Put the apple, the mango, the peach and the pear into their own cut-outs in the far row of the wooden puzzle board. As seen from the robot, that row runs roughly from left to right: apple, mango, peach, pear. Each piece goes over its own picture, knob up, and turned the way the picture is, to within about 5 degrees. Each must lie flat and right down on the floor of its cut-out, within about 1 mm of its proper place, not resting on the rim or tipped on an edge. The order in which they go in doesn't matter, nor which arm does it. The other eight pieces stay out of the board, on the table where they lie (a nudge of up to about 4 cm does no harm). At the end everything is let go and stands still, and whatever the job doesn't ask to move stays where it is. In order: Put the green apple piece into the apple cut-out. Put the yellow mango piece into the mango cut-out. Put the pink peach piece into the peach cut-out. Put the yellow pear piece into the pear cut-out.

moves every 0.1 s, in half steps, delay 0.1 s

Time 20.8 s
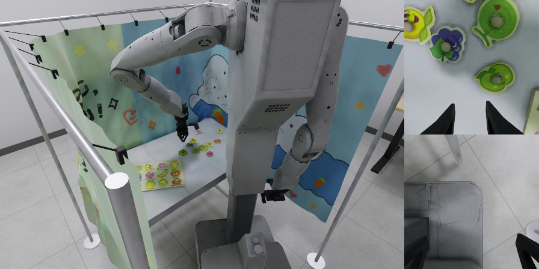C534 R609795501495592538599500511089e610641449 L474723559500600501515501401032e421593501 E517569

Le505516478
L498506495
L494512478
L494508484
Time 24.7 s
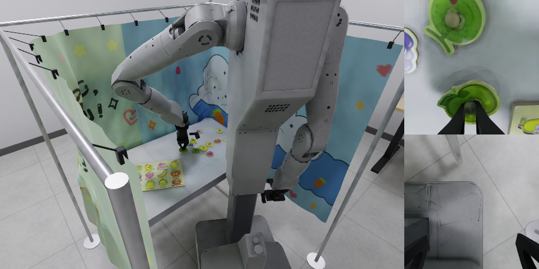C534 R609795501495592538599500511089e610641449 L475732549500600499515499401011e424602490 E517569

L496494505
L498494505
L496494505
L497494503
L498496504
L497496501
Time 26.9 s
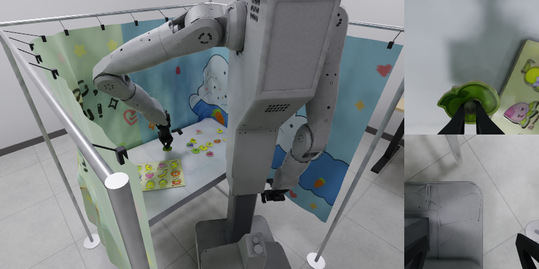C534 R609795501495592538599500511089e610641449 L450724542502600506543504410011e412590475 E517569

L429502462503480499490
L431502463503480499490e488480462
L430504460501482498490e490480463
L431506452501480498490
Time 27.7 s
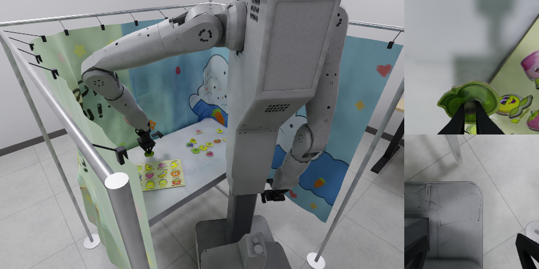C534 R609795501495592538599500511089e610641449 L424725530502599510565506425011e408582465 E517569

L460504471502490501490
L474510471500490500490
L482512472501490498490
L485514469501490498490
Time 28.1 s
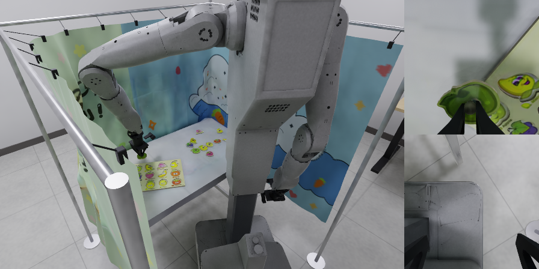C534 R609795501495592538599500511089e610641449 L415726526501599512571508430011e407580462 E517569

L482514470502492501490
L490510478501494498490
L495510481
L497510483
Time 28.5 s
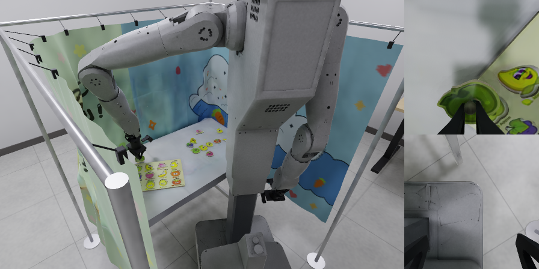C534 R609795501495592538599500511089e610641449 L413728522500599513574508434011e407580461 E517569

L499510482
L499510482
L499510482
L502510486
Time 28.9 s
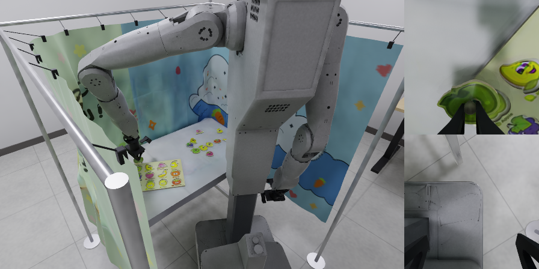C534 R609795501495592538599500511089e610641449 L411729520500599513575508434011e407580461 E517569

L503506488
L507504494
L506502496
L507502494
L506502496
L506502496
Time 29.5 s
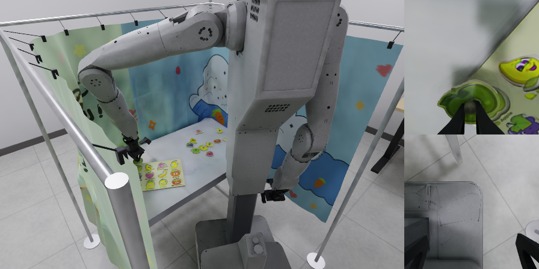C534 R609795501495592538599500511089e610641449 L411730519501599513575508434011e408580460 E517569

L503500497
hold
hold
hold
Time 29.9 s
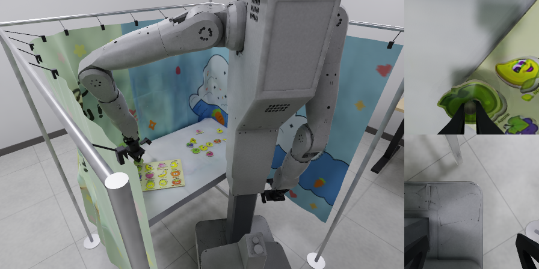C534 R609795501495592538599500511089e610641449 L412730519501599513575508434011e408581460 E517569

hold
L499506493
L498512486
L498516479
L501514483
L502510490
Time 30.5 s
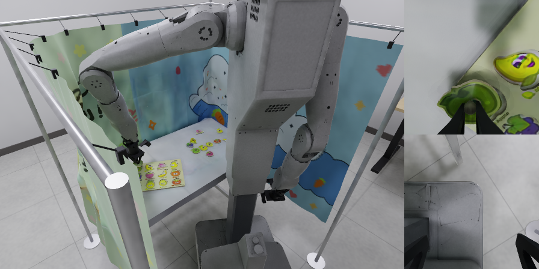C534 R609795501495592538599500511089e610641449 L411733516501599513575508434011e408582460 E517569

L499506493
L498506490
L497508488
L499508488
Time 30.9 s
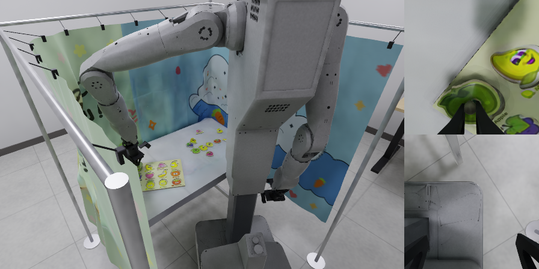C534 R609795501495592538599500511089e610641449 L410734515501599513575508434011e409582460 E517569

L502506495
hold
hold
hold
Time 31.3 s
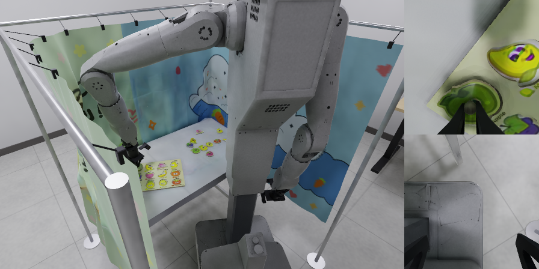C534 R609795501495592538599500511089e610641449 L411736513501599513575508434011e409583459 E517569

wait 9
L497498497500500500509
L497502492
L497500488
L497500483
L498498484
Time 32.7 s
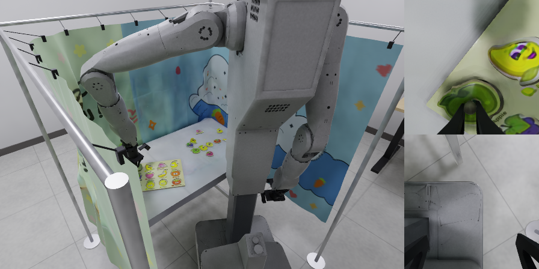C534 R609795501495592538599500511089e610641449 L410736513501599513575508434012e409583459 E517569

L498498484
L501502487
L500508489
L502508490
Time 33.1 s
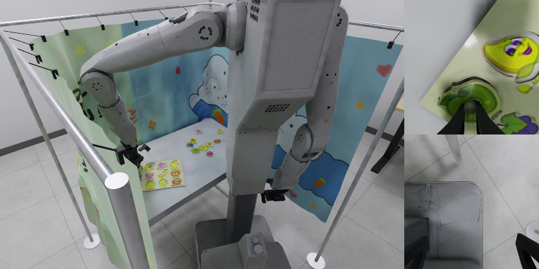C534 R609795501495592538599500511089e610641449 L410737511501599514575508434012e409584459 E517569

L500508491
L501506494
L502506496
L502504501
